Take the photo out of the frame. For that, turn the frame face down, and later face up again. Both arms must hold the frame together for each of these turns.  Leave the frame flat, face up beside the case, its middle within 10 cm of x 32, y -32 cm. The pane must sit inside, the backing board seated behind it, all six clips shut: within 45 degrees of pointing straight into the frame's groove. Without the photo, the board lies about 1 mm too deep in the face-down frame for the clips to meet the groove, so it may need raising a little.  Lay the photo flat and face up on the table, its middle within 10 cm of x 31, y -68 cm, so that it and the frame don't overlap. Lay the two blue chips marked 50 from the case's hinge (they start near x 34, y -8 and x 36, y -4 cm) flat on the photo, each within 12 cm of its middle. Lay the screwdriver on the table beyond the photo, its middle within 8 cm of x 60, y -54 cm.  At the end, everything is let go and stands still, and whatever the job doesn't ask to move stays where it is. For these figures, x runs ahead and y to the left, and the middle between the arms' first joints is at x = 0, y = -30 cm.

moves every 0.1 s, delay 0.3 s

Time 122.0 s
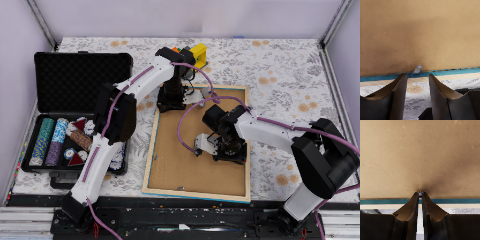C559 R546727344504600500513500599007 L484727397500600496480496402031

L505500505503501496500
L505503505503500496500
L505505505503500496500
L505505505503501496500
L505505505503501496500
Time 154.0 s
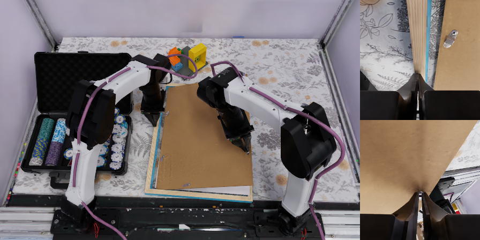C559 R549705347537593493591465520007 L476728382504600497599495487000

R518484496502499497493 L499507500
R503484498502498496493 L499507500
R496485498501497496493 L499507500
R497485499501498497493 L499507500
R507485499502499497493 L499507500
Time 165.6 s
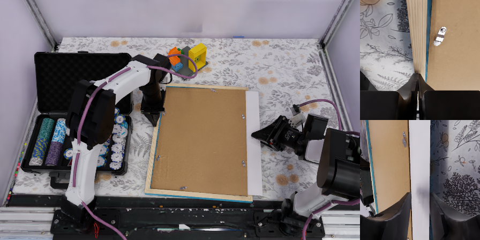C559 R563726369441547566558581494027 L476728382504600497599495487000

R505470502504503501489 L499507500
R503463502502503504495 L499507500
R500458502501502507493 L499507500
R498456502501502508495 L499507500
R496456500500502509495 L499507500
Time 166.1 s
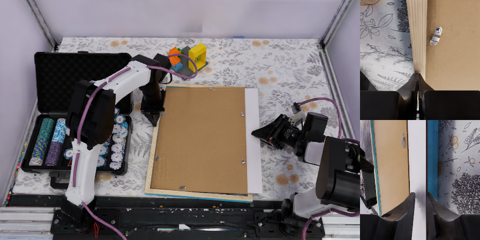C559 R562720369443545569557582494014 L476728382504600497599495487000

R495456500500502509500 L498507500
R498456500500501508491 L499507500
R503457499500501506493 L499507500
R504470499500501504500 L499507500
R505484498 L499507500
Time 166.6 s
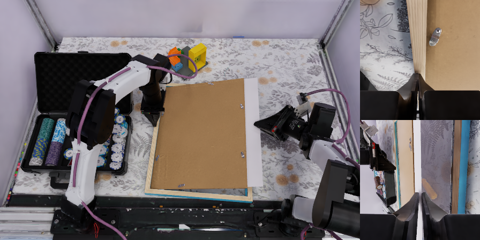C559 R561705370440539570550587494004 L476728382504600497599495487000

R505497498 L499507500
R505499499 L499507500
R504499499 L499507500
R504498499 L499507500
R504499499 L499507500
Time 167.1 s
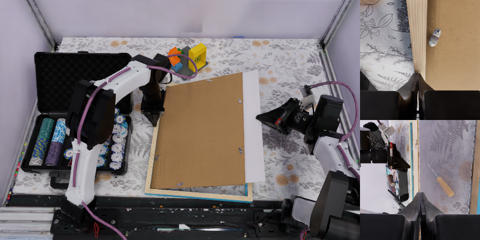C559 R560698371437536569546589496001 L476728382504600497599495487000

R503499500 L498507500
R502500501 L498507500
L499507500
L499507500
L499507500
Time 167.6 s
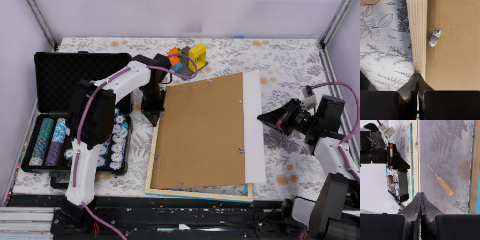C559 R561697370438536570546588495001 L476728382504600497599495487000

L499507500
L499507500
L499507500
R513491500500501496499 L499507500
R525482499499501492499 L499507500
R530479498499501490499 L499507500
R532479494499499489499 L499507500
R532484490498497489499 L499507500
R529488489497497491499 L499507500
R525488489496496491499 L498507500
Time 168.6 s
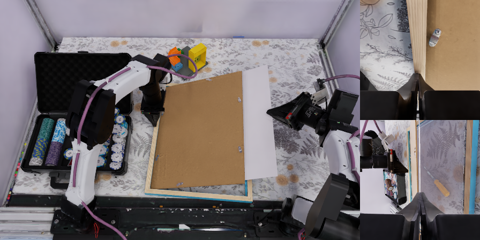C559 R570690371444541572553584494001 L476728382504600497599495487000

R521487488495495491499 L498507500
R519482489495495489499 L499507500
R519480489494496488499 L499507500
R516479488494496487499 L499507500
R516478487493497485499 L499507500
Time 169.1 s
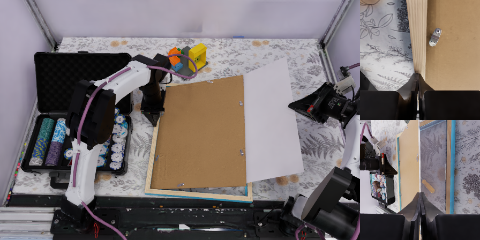C559 R583679371452549573566574493001 L476728382504600497599495487000

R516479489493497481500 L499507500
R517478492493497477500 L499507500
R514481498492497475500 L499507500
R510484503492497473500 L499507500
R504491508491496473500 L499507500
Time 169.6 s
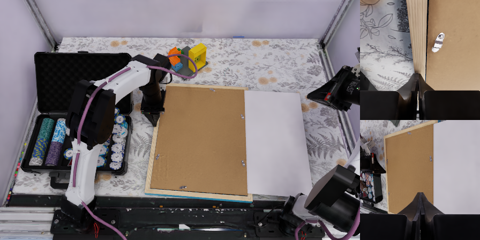C559 R591664369464560572581559491000 L476728382504600497599495487000

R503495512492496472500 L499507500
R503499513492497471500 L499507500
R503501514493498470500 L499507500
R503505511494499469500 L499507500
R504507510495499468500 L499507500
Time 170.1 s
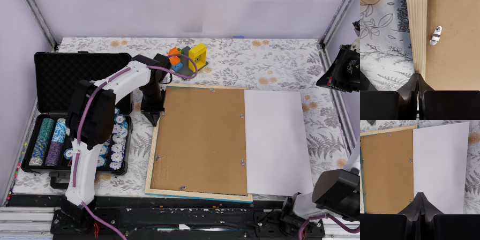C559 R591655372483572567595530493000 L476728382504600497599495487000

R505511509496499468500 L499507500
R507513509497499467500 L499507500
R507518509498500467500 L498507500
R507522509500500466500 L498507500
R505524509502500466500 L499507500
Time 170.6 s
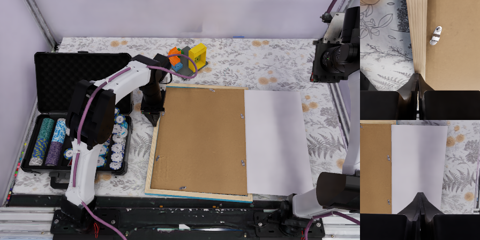C559 R587655374502578563600500496000 L476728382504600497599495487000

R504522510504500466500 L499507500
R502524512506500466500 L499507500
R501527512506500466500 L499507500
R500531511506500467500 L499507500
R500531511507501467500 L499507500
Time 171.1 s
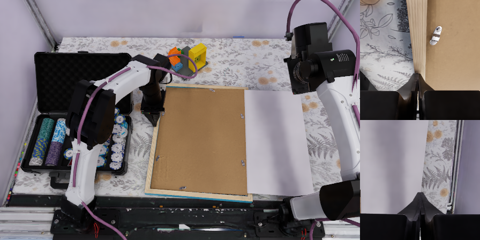C559 R584667374527577558594465502000 L476728382504600497599495487000

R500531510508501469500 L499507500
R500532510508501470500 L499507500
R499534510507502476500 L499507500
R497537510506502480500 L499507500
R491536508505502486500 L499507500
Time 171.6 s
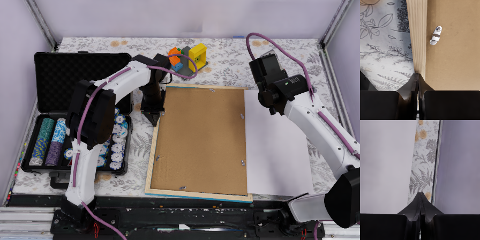C559 R581684374551561560574433506000 L476728382504600497599495487000

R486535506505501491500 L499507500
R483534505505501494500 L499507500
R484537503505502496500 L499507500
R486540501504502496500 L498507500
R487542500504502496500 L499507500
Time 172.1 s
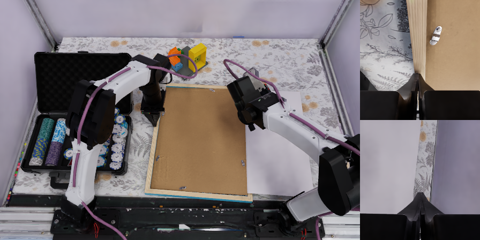C559 R576698376558553562564423505000 L476728382504600497599495487000

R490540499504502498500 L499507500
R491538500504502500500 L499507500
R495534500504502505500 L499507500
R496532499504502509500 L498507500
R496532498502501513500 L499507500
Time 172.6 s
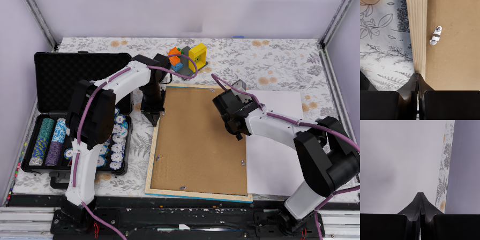C559 R571712376559553561564424504000 L476728382504600497599495487000

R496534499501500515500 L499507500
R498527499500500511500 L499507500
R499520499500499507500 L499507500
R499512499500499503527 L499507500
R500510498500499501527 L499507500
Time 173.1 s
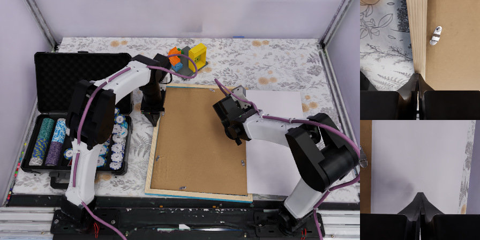C559 R569721376552559562574433501000 L476728382504600497599495487000

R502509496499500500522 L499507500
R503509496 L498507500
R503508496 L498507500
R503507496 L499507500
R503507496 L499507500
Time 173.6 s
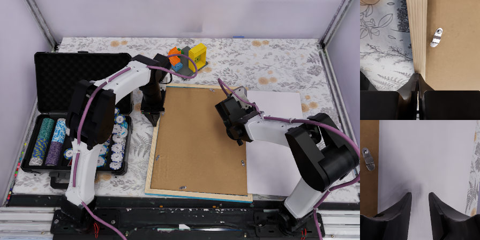C559 R568723377550559563577436500026 L476728382504600497599495487000

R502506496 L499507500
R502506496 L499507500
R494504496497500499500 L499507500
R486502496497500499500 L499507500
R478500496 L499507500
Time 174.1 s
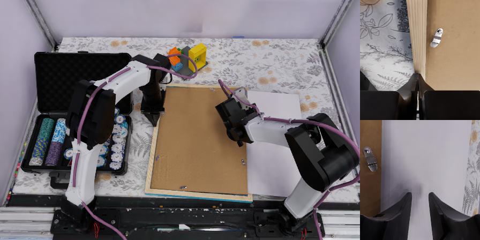C559 R568723377550559564577436499026 L476728382504600497599495487000

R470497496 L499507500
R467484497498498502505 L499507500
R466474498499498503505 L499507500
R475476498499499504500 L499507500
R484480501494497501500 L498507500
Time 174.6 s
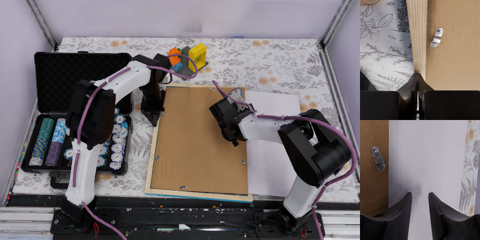C559 R564722377554557562573432499027 L476728382504600497599495487000

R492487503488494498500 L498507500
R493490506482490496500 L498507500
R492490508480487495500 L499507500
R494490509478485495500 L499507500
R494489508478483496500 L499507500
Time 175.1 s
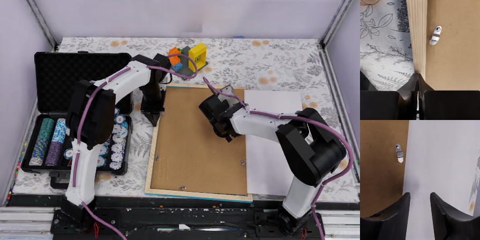C559 R558720376549565558575435510030 L476728382504600497599495487000

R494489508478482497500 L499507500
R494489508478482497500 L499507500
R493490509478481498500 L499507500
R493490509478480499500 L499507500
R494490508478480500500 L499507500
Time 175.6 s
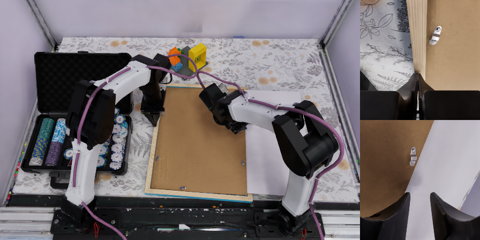C559 R557721378543578545570439538030 L476728382504600497599495487000

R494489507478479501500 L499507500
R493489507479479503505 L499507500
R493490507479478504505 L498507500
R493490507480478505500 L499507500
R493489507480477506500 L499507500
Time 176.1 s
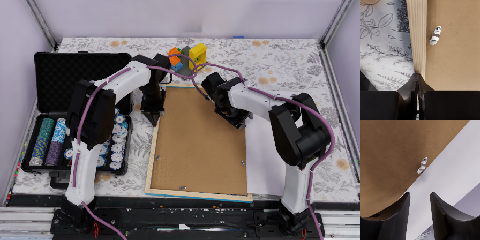C559 R556722381535589530560454565032 L476728382504600497599495487000

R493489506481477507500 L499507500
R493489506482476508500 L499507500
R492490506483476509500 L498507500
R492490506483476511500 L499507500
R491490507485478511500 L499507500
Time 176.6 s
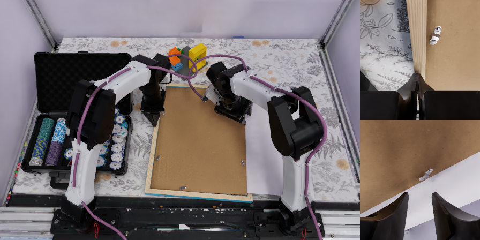C559 R555723384522596514547476585035 L476728382504600497599495487000

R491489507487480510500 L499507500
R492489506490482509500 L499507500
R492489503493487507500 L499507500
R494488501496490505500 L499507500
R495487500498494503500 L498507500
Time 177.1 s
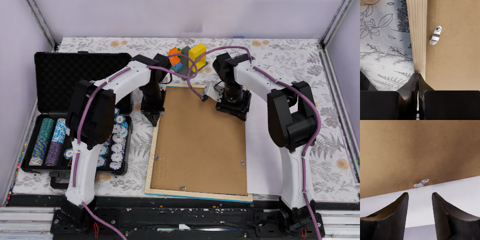C559 R554724387510599501530496595035 L476728382504600497599495487000

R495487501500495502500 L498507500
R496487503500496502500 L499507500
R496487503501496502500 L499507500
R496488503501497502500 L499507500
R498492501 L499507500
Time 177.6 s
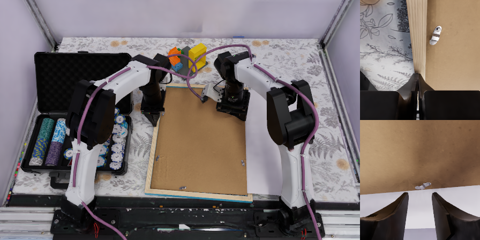C559 R553724387507600497525501597035 L476728382504600497599495487000

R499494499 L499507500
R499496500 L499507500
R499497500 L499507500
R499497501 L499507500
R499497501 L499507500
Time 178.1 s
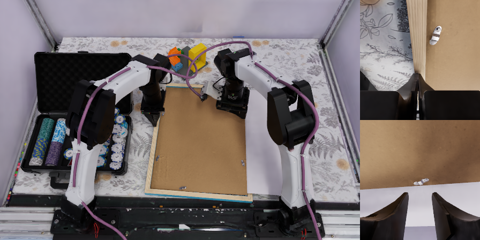C559 R553721387506600497522501598035 L476728382504600497599495487000

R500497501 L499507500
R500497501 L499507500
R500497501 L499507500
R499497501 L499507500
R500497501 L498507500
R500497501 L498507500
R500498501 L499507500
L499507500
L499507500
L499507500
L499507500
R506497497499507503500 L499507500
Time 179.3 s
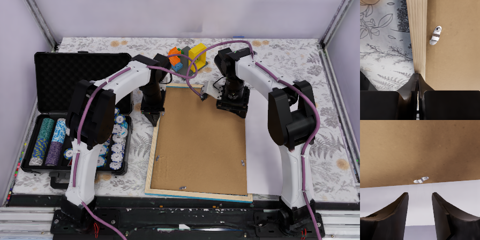C559 R553720388506600498522501598035 L476728382504600497599495487000

R513493495499514507500 L498507500
R518489493499521511500 L498507500
R522488491499525513500 L499507500
R520490488498525514500 L499507500
R517494486497525514500 L499507500
R515497487498524515500 L499507500
R515498488498525515500 L499507500
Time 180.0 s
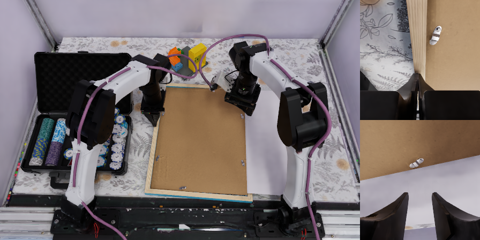C559 R560715387494600500542502591035 L476728382504600497599495487000

R516498490500525516500 L499507500
R515498493501525516500 L499507500
R515500493501524517500 L499507500
R515501495502524517500 L499507500
R516503495502524517500 L498507500
